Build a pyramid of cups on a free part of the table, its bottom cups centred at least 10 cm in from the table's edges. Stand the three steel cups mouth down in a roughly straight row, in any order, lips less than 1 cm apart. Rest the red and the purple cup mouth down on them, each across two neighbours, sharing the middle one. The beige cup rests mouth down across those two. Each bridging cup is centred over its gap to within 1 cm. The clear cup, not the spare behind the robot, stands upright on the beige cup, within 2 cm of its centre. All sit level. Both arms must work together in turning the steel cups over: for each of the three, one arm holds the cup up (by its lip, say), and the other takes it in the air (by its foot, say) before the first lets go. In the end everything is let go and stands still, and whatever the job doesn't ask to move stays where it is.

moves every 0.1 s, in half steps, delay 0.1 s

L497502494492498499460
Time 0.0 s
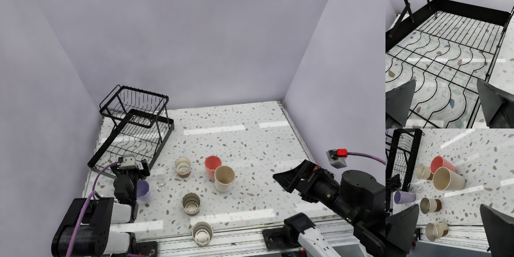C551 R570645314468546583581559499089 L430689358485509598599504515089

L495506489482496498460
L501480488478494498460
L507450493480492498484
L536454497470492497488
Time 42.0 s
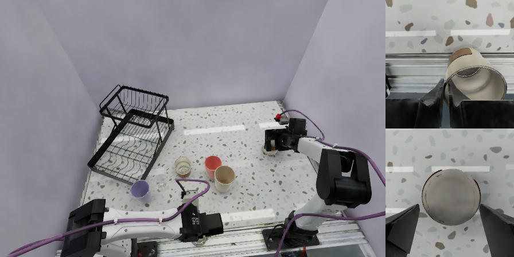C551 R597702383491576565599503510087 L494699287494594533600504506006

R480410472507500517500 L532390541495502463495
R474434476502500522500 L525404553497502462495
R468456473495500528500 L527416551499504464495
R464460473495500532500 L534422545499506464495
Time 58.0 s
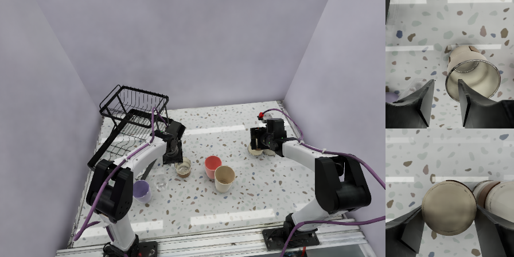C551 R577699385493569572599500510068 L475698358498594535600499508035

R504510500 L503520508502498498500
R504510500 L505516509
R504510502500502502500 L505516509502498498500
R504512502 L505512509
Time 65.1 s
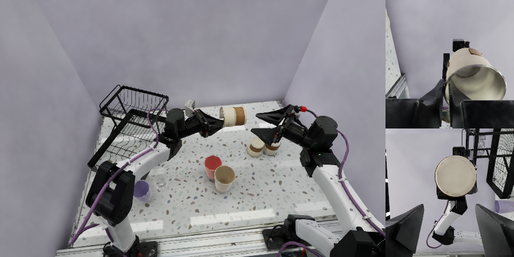C551 R552629359424501566500600499075 L529639369590502544501400501007

R499498494 L504480496507502495494
L502486498
L500490500
R500504502 L500494502
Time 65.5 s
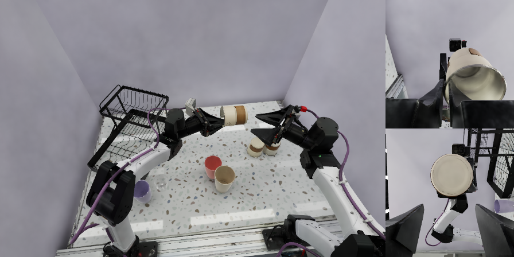C551 R552628358424500565500600501075 L530637369590499543499400499007

R500504502 L500496502
R500504502 L500496502
hold
L500496502
hold
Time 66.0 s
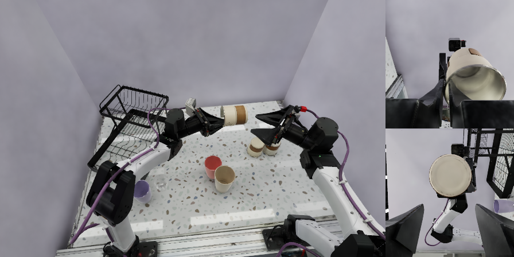C551 R552628358424500565500600501075 L530637369590498543499400499007

hold
hold
hold
hold
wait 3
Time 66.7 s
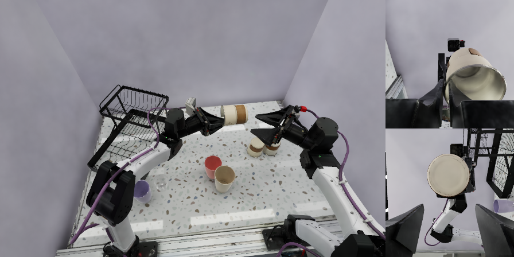C551 R552628358424500565501600501075 L530636369590498543499400498007

hold
hold
hold
hold
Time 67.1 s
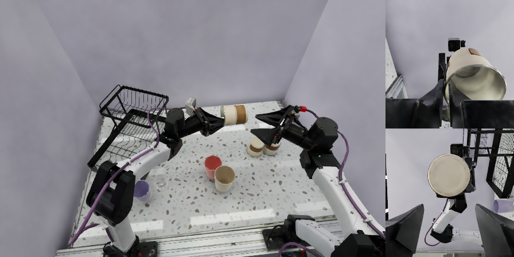C551 R552628358424500565501600501075 L530637369590499543499400499007

hold
R490500523502506498513
R480498542502512496513
R480496546504514496510
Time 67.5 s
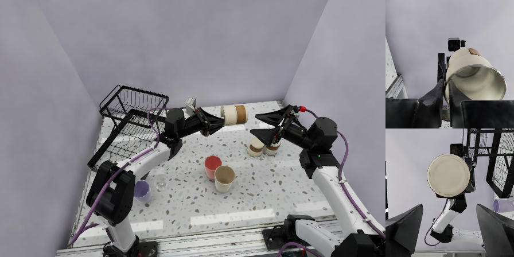C551 R550629359424501565501600500082 L530637369590499543499400499007

R480484546506514497500
R482468539512512497500
R481458532514510499500
R480458526512506499500
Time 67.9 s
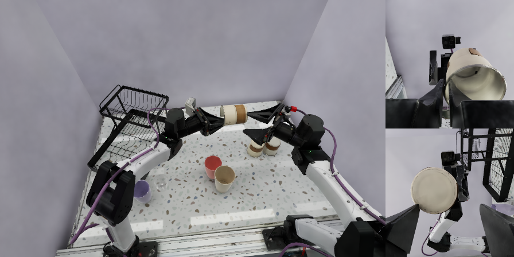C551 R546633365426504567503600497087 L530637370590499544499400500007

R480464520510504501500 L500498496
R482466518508502501500 L501496494
R484470517508502501500 L501496494
R493470515508502501500 L501496494
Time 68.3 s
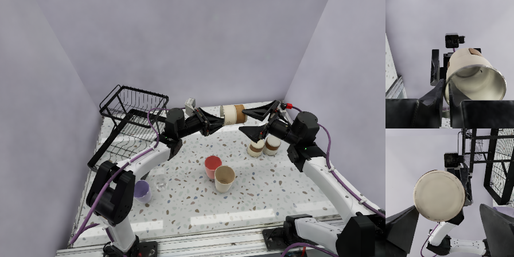C551 R542632366425504566503600498088 L530637370590500544500400500007

R493470513508502501500 L500494496
R491470513508502501500 L500494496
R491470513506502501500 L500494498
R495472512506502501500 L500494498
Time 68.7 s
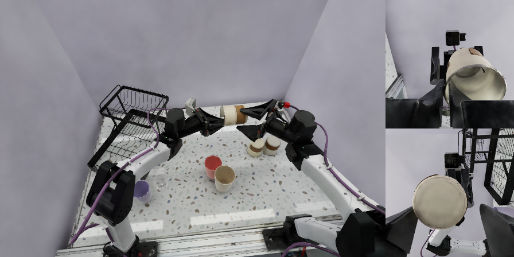C551 R540632367425503566503600498088 L530637369590500543500400500007

R501472510506504501500 L500496500
R503474508506504501500 L500496500
R503474508506504501500 L500496502
R503474508506504501500
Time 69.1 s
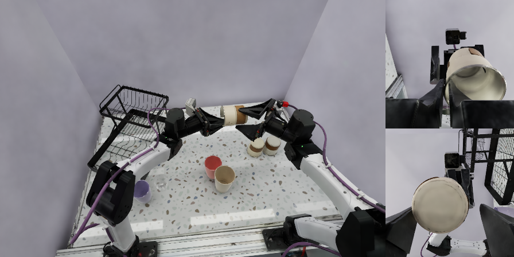C551 R540631367424503565503600498088 L530637369590499543499400500007

R503476508506504501500
R502482504
R502490502 L498508504
R500494500 L498508504
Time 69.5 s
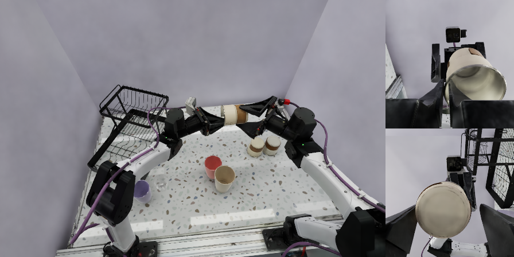C551 R540629369426502567502600500088 L530636369591497542498400497007

R500496498 L498508504
R500496498 L498508504
L498508504
L498508504
L498508502
L500506502
L498504502
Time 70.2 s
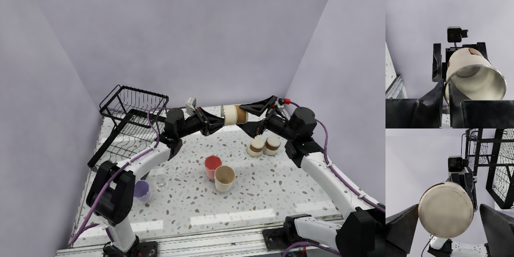C551 R540628369426502567503600500088 L530636369591498542498400498007

hold
hold
hold
R500498498500500500460
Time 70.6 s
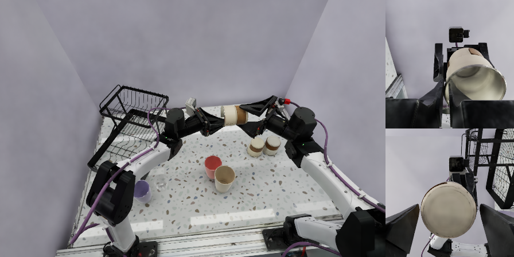C551 R540628369426502567503600500088 L530637369591499542499400499007

R500498498500500500460
R500498498500500500460
R500498498500500500460
R500498498500500500460
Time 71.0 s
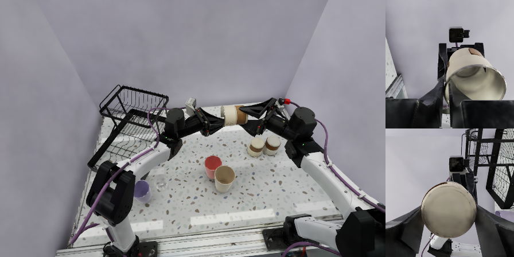C551 R540628369426502567502600500068 L530637369591499542499400499007

R500498498500500500460
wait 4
R499500494500496500490 L498498500502500500528
R495502488500492500490 L498496500502500500528
R509506489496492500490 L484504497502502502526
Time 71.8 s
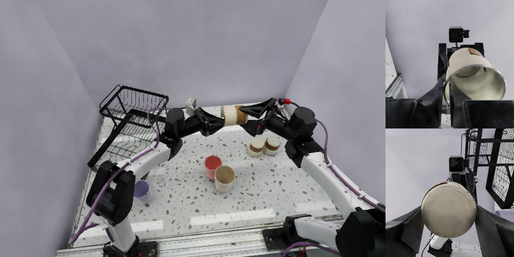C551 R540629369426502567503600500068 L530637369591499542499400499020

R525508492496494500490 L472512493499502506500
R534514497496496496490 L459518492499504510500
R542520502501500492490 L447528491497504514500
R532544507504500478490 L455546486494508526500
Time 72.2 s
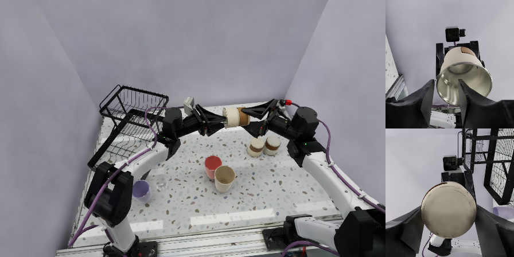C551 R543631369425505566504600496068 L527636369590499543500400497034

R523566510507500467490 L472564481493510535500
R515568511505500466490 L488566479491512535500
R513582515506500460490 L490566483494512542500
R516594524506502454490 L487556489498510546500
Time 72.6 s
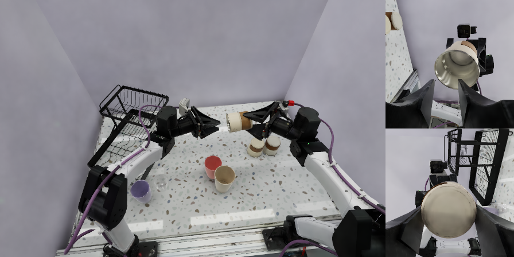C551 R546638369426513566517599499068 L522642368591511541513401497034

R516582524506502460490 L487540491501508538500
R516588526504502456490 L485548489500510542500
R516590526506500452490 L481560486500512548500
R518596528507500446490 L479562484501514554500
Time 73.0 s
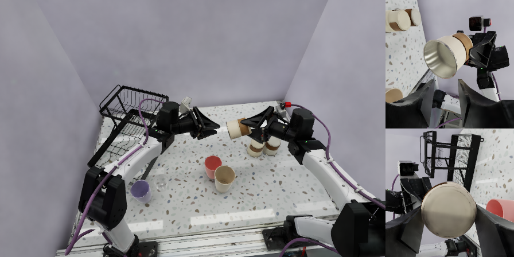C551 R548649371431526567536593501068 L521645367589525538530405493034

R518604528507500442490 L479566484503516558500
R516604526505500440490 L480586482498516562500
R516600526508500438490 L479602484494514566500
R520590526508500438490 L482608480492516566500
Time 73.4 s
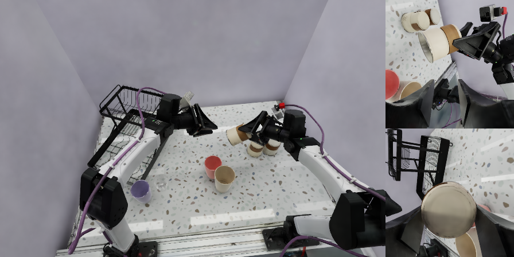C551 R551664374441544568562579503068 L518647367582543537552416482034

R522586528508500438490 L482604476492516566500
R522578528508500438490 L478596476494516566500
R521574530508500438490 L476592478496514566500
R522568528508502438490 L476590478496514566500
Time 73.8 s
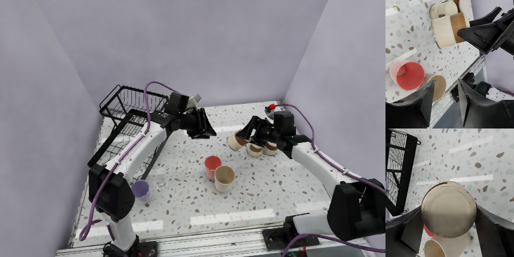C551 R552674376452556568579561506068 L517654365572560534569431477034

R524562528508502438490 L474590478496514566500
R526556528508504438490 L472588477496514566500
R528552529508504438490 L470586479496514566500
R525544536511504441490 L470584479496512566500
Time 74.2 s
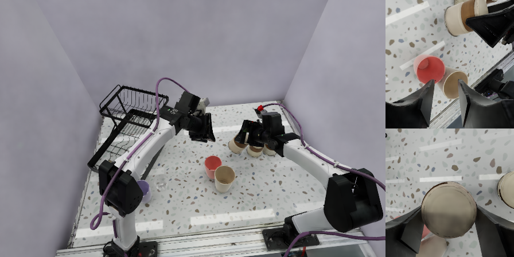C551 R554683379470566569594533509068 L516662364554577534584455468034

R520536542515504443490 L468582479498512566500
R517538538513504449490 L468580479498512566500
R513540533512504457490 L470576479498512564500
R511530529511504471490 L473562485495508550500
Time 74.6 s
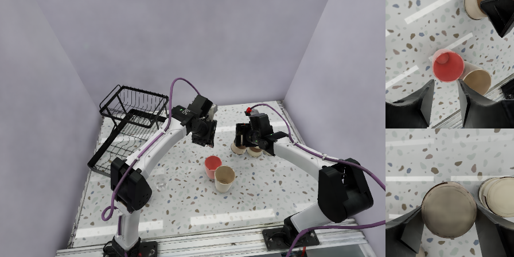C551 R555689382486570570599508512068 L515668362535587534590479461034

R510528523508506483490 L477558488494506542500
R509524517505504490490 L481554490495504534500
R505528511505504494490 L487550493495504530500
R501532506 L493548489496504526500
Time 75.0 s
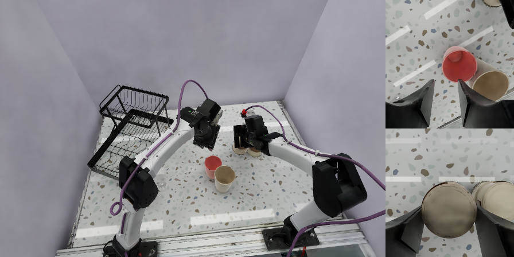C551 R556691383491569571599502511068 L514672362524590536591492459034

R502530502500504498490 L493548487492504521500
R504532496 L489548485490502517500
R505536492496504496490 L487550485489500515500
R507536493494504495490 L488556483487500515500
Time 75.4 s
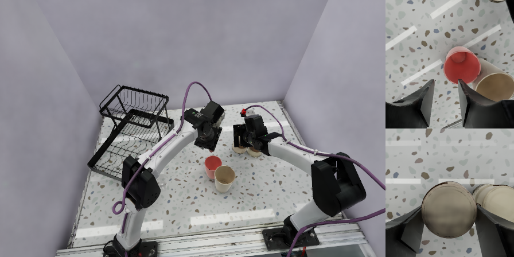C551 R556691384491568573599502511068 L514674362522591536590496457034

R507536493494504495490 L488554483487500515500
R507534493494502495490 L489548485489500513500
R507532493496502496490 L491544487489500511500
R505532492496504498490 L491544487489500511500
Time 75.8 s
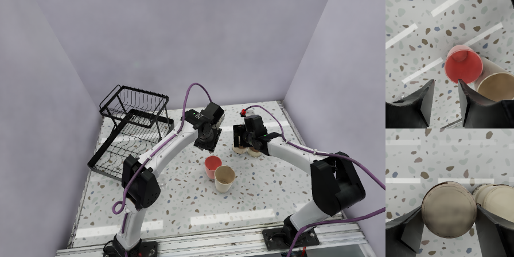C551 R556692384491569572599501511068 L513675362520591535590496457034

R505530492 L491542487489500511500
R505522494 L493540487489500511500
R500508498 L493538487491500511500
R498496502 L495532489491500509500
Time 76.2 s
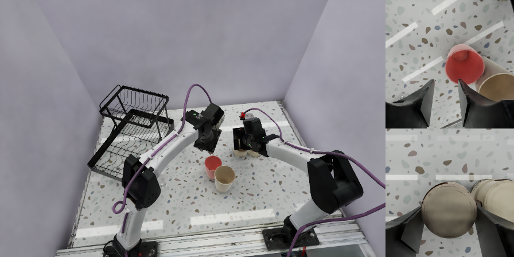C551 R557696383493571570599499511068 L513677361519592534590497457034

R498494504 L495520489493500505500
R498496502 L495506493
L494496495
L496494496
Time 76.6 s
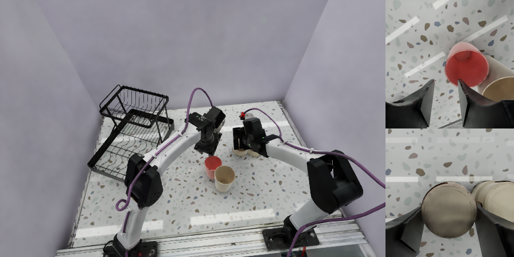C551 R556696384493570571599500510068 L513681360516594531590499457034

L498492498
L498492498
L500492500
L500492500
